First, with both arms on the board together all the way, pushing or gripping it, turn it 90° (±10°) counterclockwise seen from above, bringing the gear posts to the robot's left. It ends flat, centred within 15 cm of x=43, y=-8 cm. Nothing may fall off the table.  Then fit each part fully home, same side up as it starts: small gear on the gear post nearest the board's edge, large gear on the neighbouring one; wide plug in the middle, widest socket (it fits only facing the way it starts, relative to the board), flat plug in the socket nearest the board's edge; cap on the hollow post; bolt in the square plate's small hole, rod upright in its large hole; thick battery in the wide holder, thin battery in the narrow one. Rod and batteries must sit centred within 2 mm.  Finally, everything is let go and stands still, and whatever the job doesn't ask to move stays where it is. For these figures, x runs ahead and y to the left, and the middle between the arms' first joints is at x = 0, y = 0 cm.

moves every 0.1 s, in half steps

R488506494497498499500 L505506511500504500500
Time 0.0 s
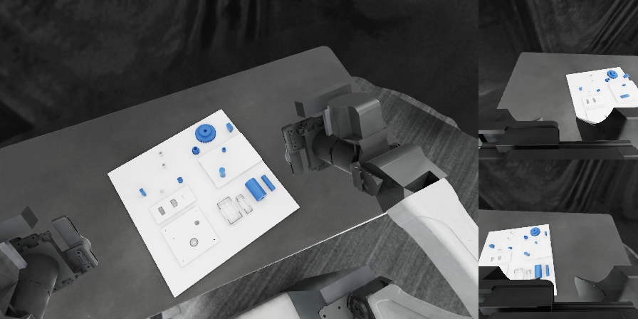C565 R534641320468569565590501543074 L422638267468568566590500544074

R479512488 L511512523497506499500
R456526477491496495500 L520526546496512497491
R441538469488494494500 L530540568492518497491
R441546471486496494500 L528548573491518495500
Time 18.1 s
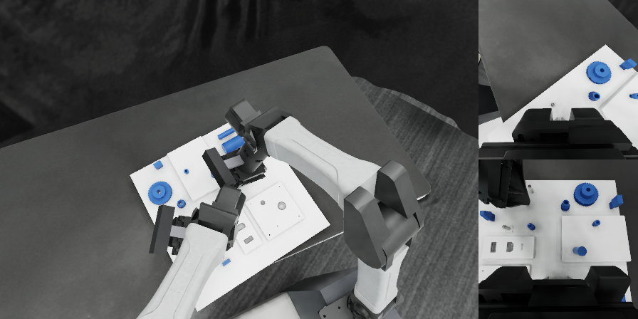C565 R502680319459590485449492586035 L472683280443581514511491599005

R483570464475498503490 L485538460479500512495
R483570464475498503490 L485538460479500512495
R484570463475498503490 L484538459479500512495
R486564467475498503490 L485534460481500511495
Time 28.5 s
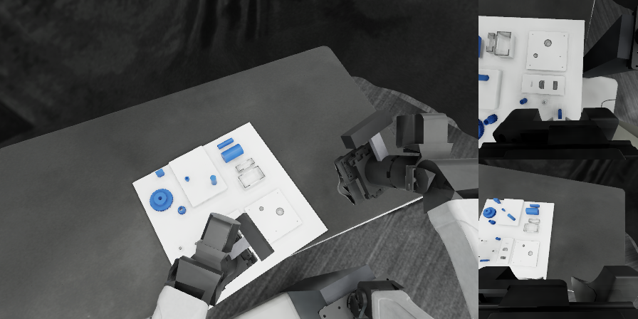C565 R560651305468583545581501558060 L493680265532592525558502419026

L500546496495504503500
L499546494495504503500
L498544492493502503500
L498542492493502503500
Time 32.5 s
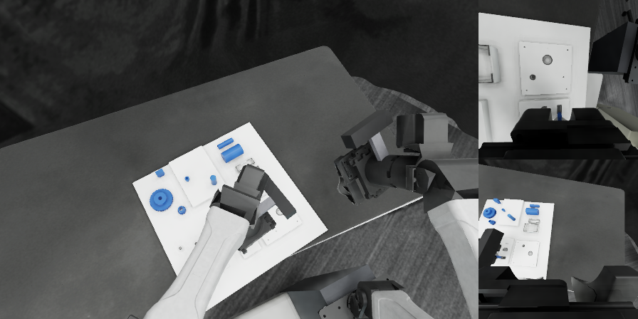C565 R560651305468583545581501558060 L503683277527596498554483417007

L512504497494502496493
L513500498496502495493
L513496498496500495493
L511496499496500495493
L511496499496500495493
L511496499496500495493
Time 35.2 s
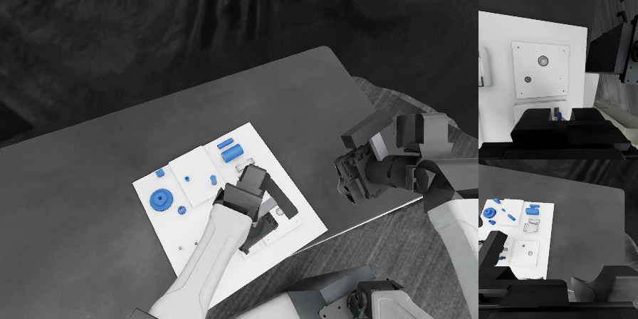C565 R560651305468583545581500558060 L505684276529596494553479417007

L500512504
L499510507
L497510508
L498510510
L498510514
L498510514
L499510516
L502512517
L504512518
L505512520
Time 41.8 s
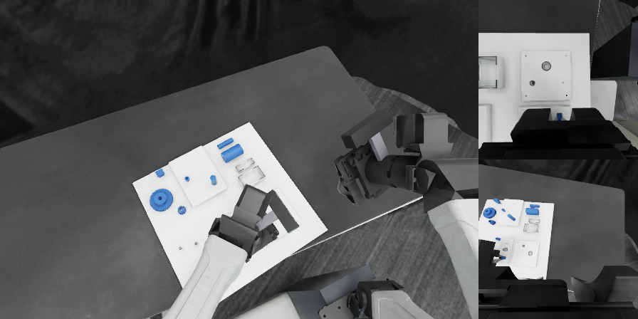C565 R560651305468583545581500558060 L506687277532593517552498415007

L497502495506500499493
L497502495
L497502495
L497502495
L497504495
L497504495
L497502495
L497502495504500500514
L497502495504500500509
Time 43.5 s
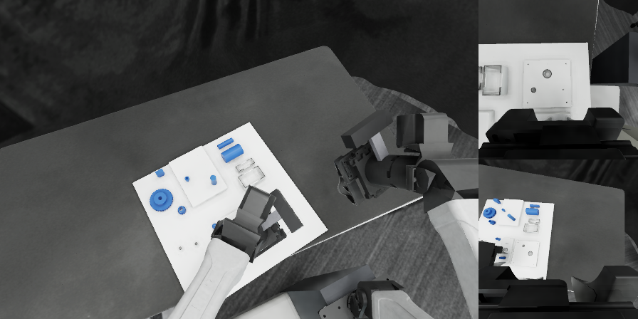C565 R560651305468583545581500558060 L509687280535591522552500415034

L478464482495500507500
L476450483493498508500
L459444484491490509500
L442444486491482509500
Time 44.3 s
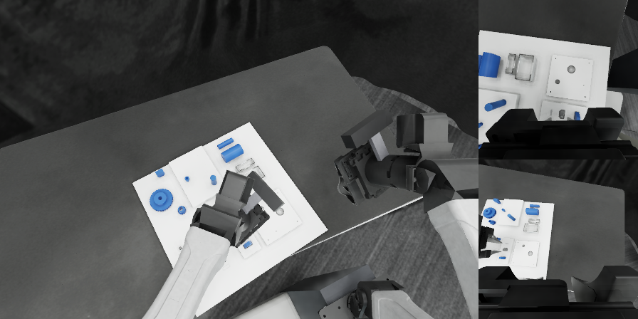C565 R560651305468583545581500558060 L498682287530591528567501426034

L393462503491446504500
L397464503491446504500
L399468502491446504500
L397470503490446503500
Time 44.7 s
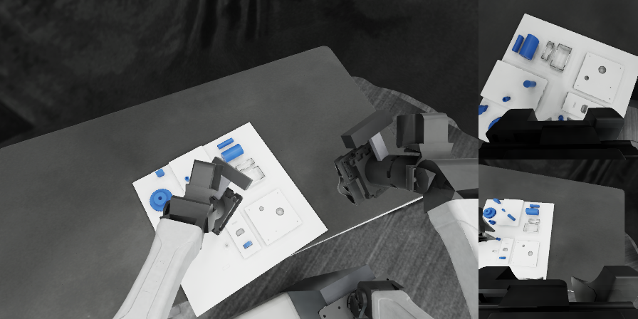C565 R560651305468583545581500558060 L484679294523591536584501445034

L397476503490446503505
L398484500487446502505
L400492499486446502505
L403496498483446502500
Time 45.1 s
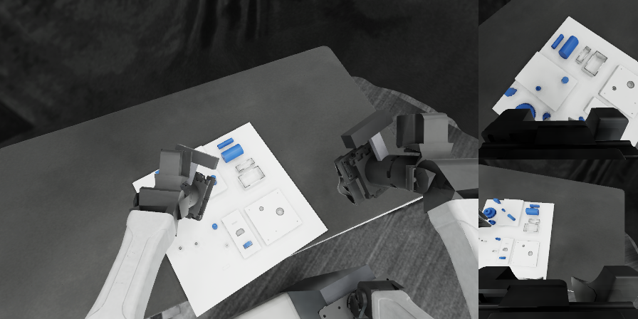C565 R560651305468583545581500558060 L470677301514590542595501468039

L406496494483448502505
L414494488483452502500
L428494479482460500500
L442496472482466500500
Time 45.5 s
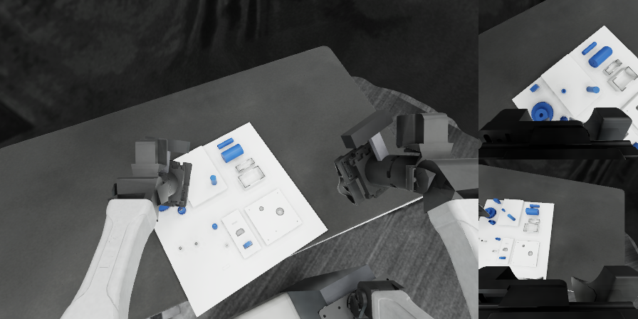C565 R560651305468583545581500558060 L459677306505589545599500489043

L451498468482470500500
L458500465482474500500
L460498464482478500500
L465498464482480500500
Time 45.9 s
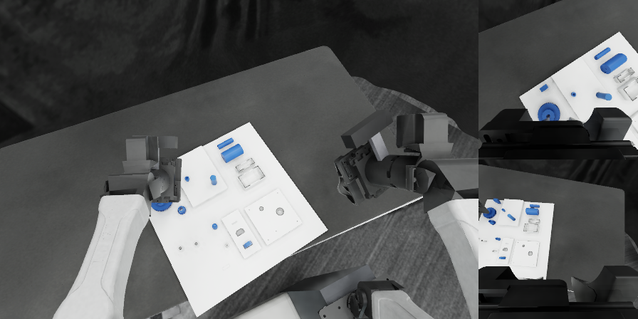C565 R560651305468583545581500558060 L454678308502589545600499498043

L469496464482482500500
L471496463482484500500
L470498461482484500500
L467498460482484500500
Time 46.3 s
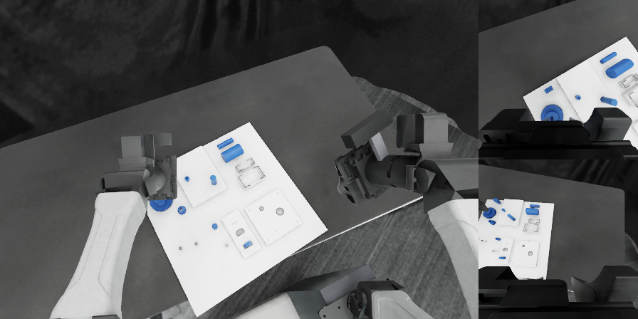C565 R560651305468583545581500558060 L452678310500589545600499503043

L471498458480486501500
L477496458480488501500
L484494457483492502500
L486494453482492500500
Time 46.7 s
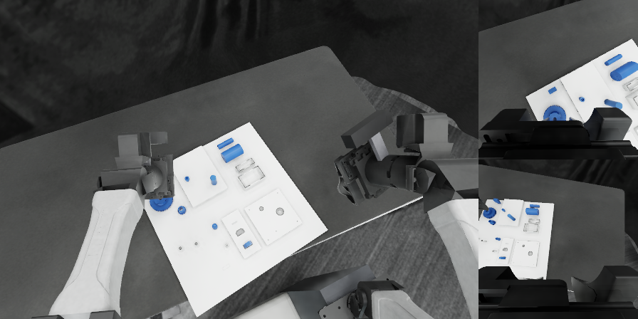C565 R560651305468583545581500558060 L451679310498589545600499506043

L486494453482494500500
L486494453482494500500
L488494457485494501500
L492492464487496502500
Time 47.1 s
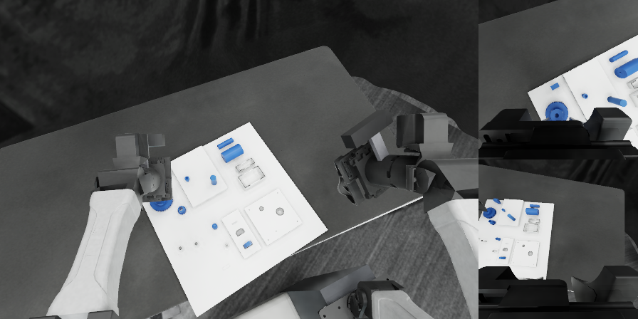C565 R560651305468583545581500558060 L449679307497591541600499508043

L498490472491498500500
L502488481
L502486490
L501486497
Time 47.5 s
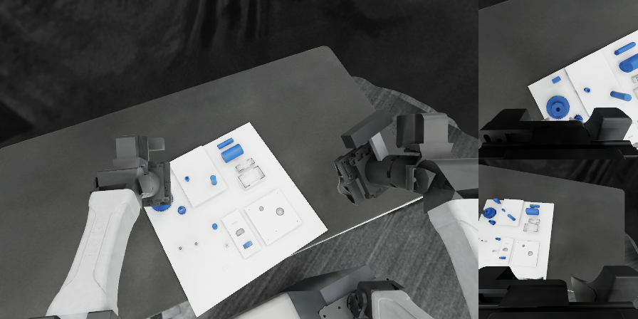C565 R560651305468583545581500558060 L449680304497593535600500509043

L500484504
L501484506
L501486506
L500492504
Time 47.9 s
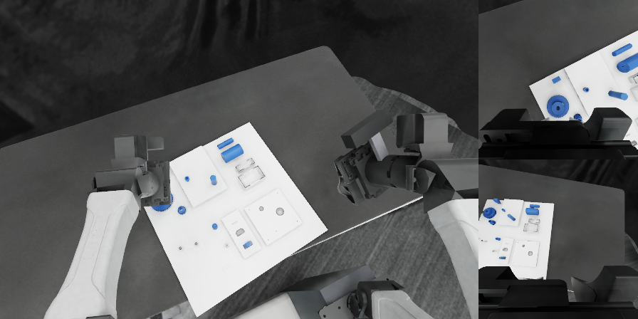C565 R560651305468583545581500558060 L449678304497593537600500509043

L500498504
L500502504
L500502504
L502502504
L500502504
L501502502
L501502502
L501504502
L501504502
L498508505
L497514508
L495524513
L494534516
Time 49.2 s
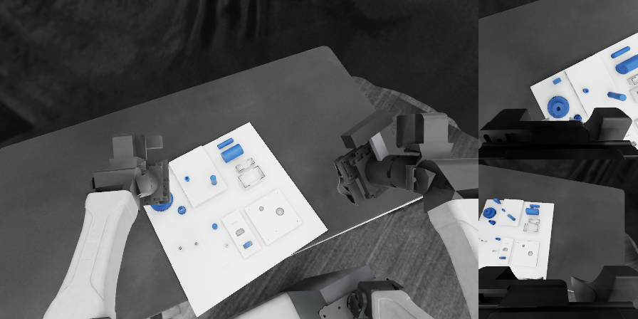C565 R560651305468583545581500558060 L448677305497592538600500509043

L494540516
L497548512
L498554510
L500560504493500499500
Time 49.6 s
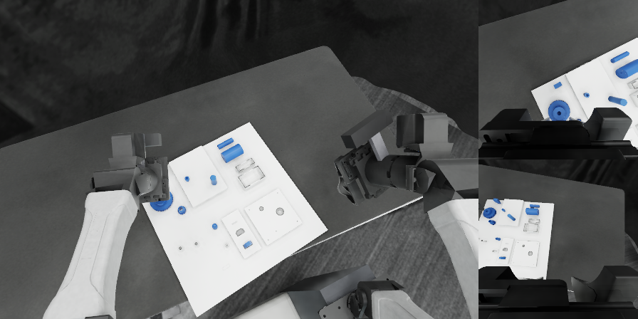C565 R560651305468583545581500558060 L448678307496591541600500510043

L501562502491500500500
L499562498491500500500
L499564494489500501500
L502562490488500499500
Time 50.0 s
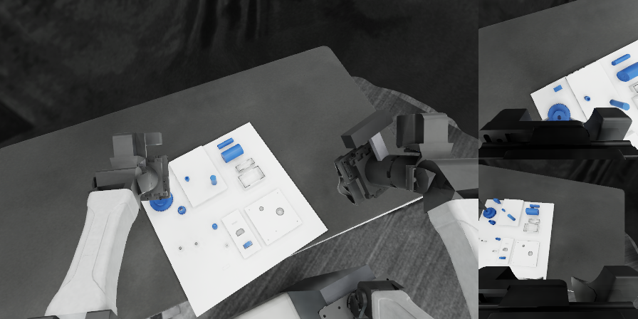C565 R560651305468583545581500558060 L448679309496590543600500510043

L502560486487500500500
L503560483486500498500
L502560481486500498500
L503560483486500498500
L502560481486500498500
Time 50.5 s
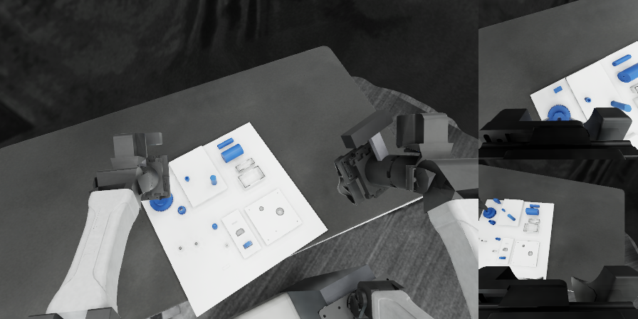C565 R560651305468583545581500558060 L448681309496590543600500510043

L502554481486500498500
L502534486490500498500
L500508496497500499471
L500498500500500500471
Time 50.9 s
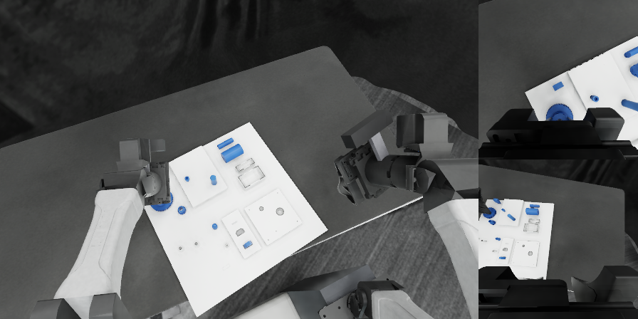C565 R560651305468583545581500558060 L448687307497593538600500510031

L500498500500500500481
L502498499500500500486
L502498499500500500486
L502498499500500500486
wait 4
L502496499
L500492500
L502480499
L502470499
L507450492501502502490
L513432485503504501490
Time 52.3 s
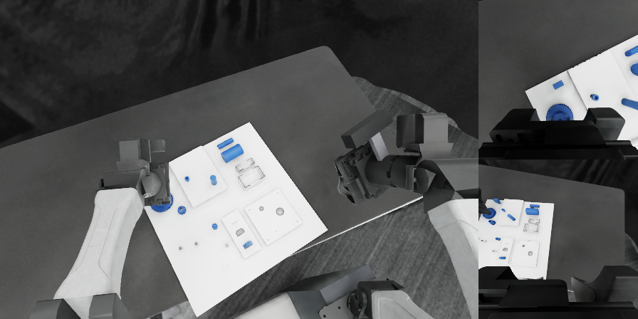C565 R560651305468583545581500558060 L448686306497593536600500510030

L529422468510508502490
L543414451514514502490
L547416451519514502490
L557430457523518502490
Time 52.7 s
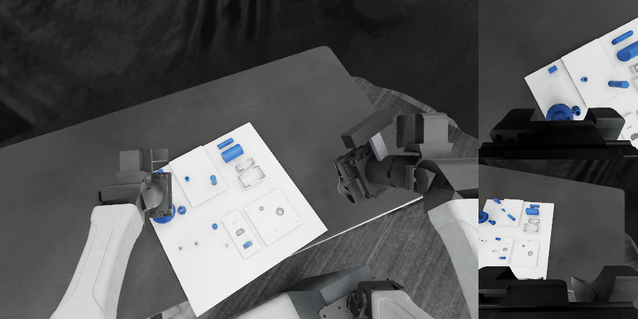C565 R560651305468583545581500558060 L452680297498593537600500507030

L560450460525520501490
L561464453525522501490
L550464469525518501490
L551462477529518500490
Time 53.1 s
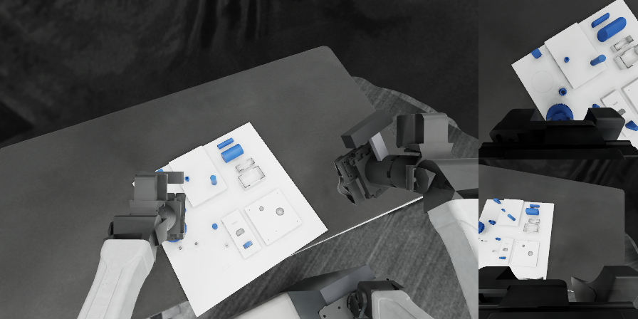C565 R560651305468583545581500558060 L460680286501592540600500499030

L551462482531520500490
L554466474530520499490
L547464482526518499490
L539468492526514499490
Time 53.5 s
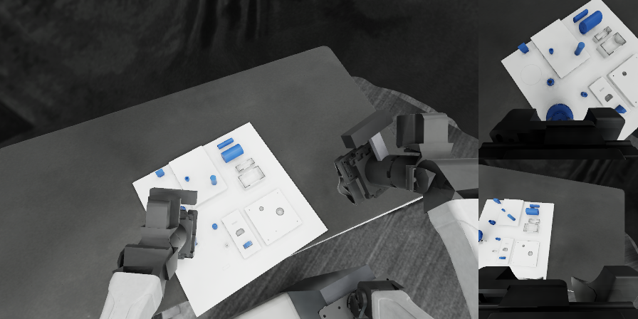C565 R560651305468583545581500558060 L467680278504589545600500492030

L533472500525512497490
L531478496521512499490
L528478498520510499490
L525474506520508499490
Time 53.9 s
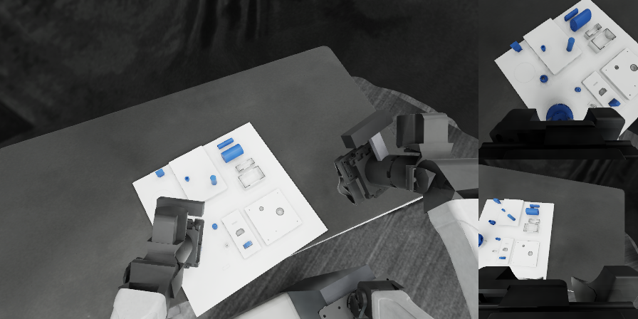C565 R560651305468583545581500558060 L470681275506587548599500487030

L520476508519508498490
L517478512519506498490
L516482510517506498490
L516480510517506498490
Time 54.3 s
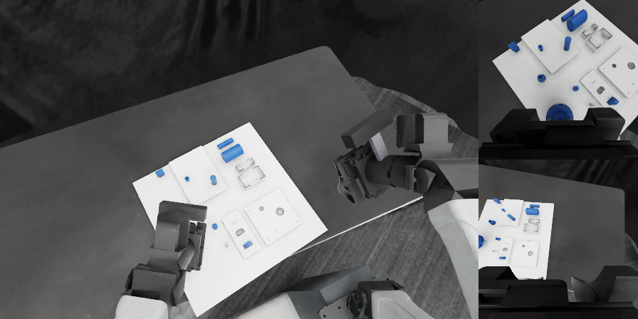C565 R560651305468583545581500558060 L471682274507586551599500486030

L514482511514504498490
L514486511513504498490
L514486511510504497490
L514486511510504497490
L514486511510504497490
L514486511510504497490
L514486511510504497490
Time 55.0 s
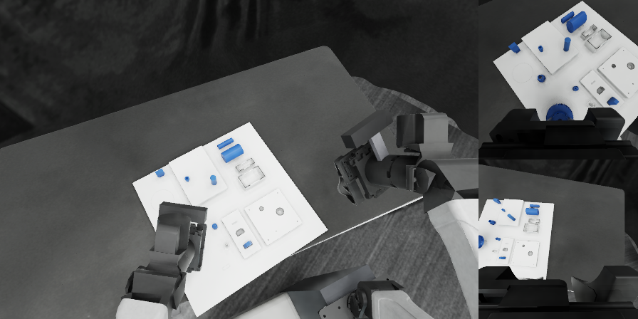C565 R560651305468583545581500558060 L471682274507585552599500486030

L514486511510504497490
L511486510510504497490
L508484507506502499490
L505484506
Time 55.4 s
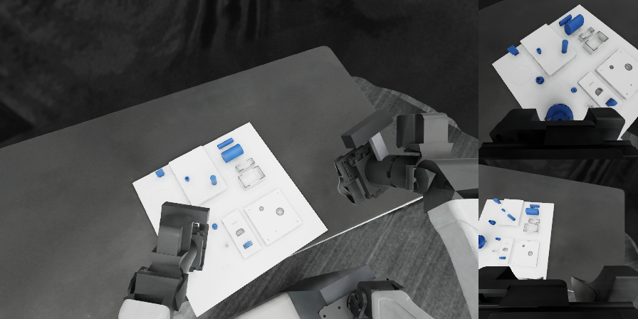C565 R560651305468583545581500558060 L472682275508584554599500485030

L504484505
L503486505
L500488504
L500492504
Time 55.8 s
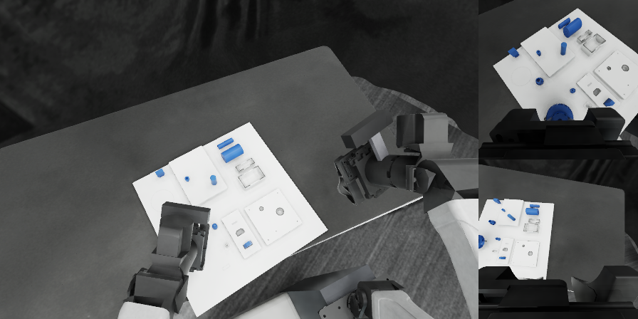C565 R560651305468583545581500558060 L473681275508583555599500485030

L501494502
L501494502
L501496502
L501496502
L501496502
L501496502
hold
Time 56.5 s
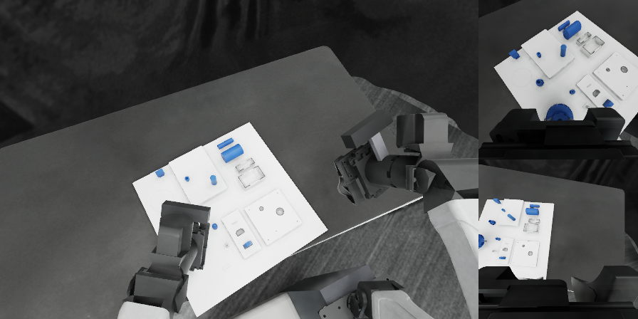C565 R560651305468583545581500558060 L473680276508583556599500485030

hold
L498502496
L498504496
L498504496
L498502496
L498504496
L499506498
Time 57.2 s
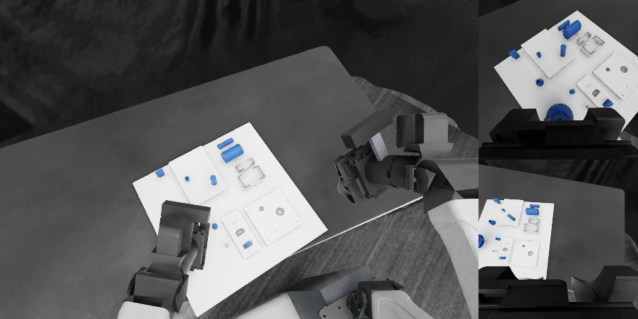C565 R560651305468583545581500558060 L473680276508583555599500485030

L500510500
L500514500
L500516500
L500518500
L500518500
L500518500
L499518503
L500518504
L500518504
L500520504
L501522502
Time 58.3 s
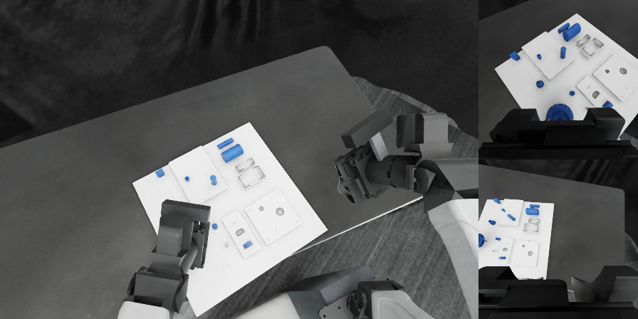C565 R560651305468583545581500558060 L473680277509582556599500485030

L499522503
L500520504
L500518504
L500518504494500501490
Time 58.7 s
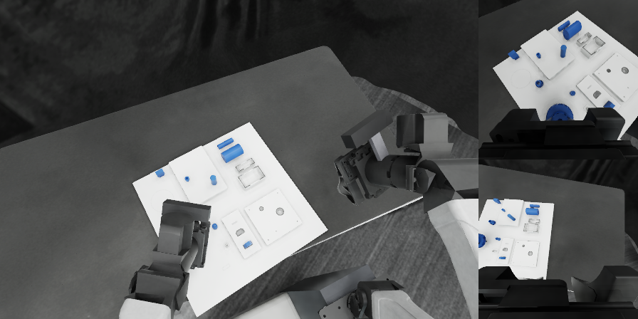C565 R560651305468583545581500558060 L473681277508583555599500485030

L500516504491500500490
L501516506486500502490
L502510508481500502490
L500512504473500504490
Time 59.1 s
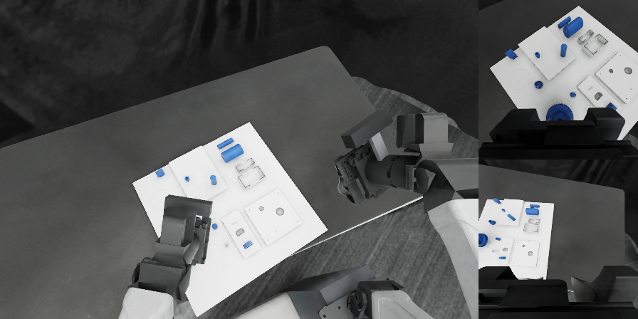C565 R560651305468583545581500558060 L473682278508586551599500485030

L499514498469500504490
L499514498470502503490
L499514498475500503490
L499514498483500502490
